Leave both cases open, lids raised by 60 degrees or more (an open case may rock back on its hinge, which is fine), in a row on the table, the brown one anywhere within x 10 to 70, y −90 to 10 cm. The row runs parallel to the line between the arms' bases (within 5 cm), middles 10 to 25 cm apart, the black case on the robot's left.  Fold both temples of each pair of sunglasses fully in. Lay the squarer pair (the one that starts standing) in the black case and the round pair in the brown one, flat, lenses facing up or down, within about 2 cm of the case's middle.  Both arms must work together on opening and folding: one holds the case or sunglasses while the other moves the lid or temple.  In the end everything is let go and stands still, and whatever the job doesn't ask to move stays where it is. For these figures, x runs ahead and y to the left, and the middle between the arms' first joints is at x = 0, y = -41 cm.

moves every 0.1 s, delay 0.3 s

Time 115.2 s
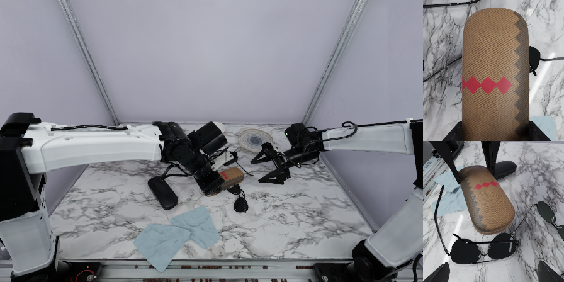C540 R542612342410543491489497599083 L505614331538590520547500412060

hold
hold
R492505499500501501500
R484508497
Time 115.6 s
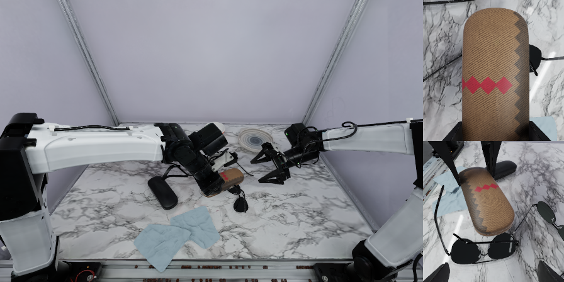C540 R542612342410543491489497599083 L505615331538590520547500412060

R475513495500502503500
R474516494498503503500
R479515498498504502500
R483510504500505502500
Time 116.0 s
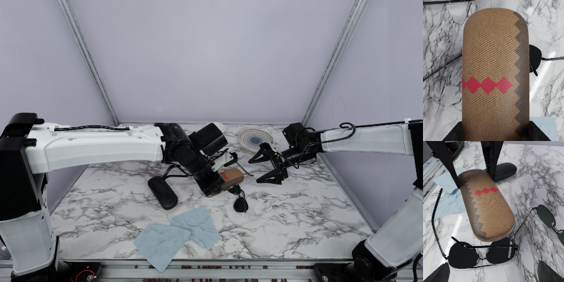C540 R539613341410542490487496599083 L505615331538590520547499412060

R486510505500505501500
R488513503498504500500
R490513501498504499500
R492512501498504499500
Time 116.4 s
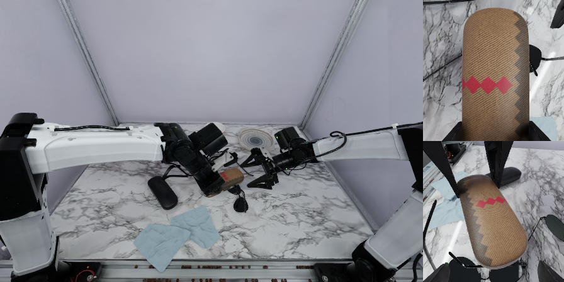C540 R532615340409539490487495599083 L505615331538590520547499412060

R494511500498504499500
R494512500498503499500
R494513500497503499500
R496512500497503498500
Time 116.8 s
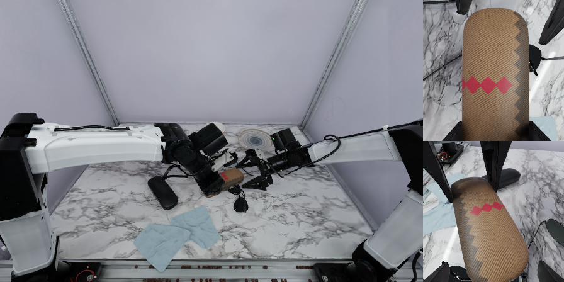C540 R528617340408539491488495599083 L505615330538590520547499412060

R499510500497503498500
R501509500498503498500
R502508500498503499500
R502508500498503499500
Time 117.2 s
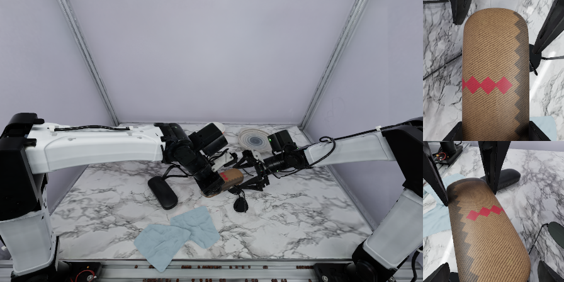C540 R526618340408538491488495599083 L505615330538591520547499412060

R502508499498503499500
R503508499498502499500
R502505500
R501502500
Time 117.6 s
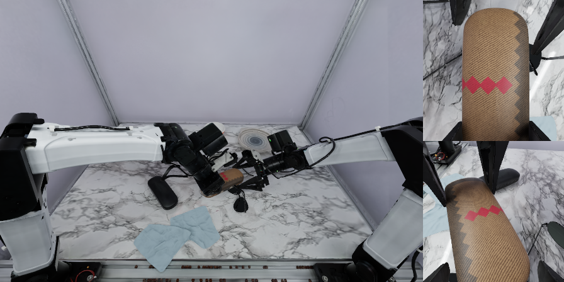C540 R526618340408539492489495599083 L505615330538591520547499412060

hold
R501500500500500500492
R501500500500500500492
R500499500500500500483
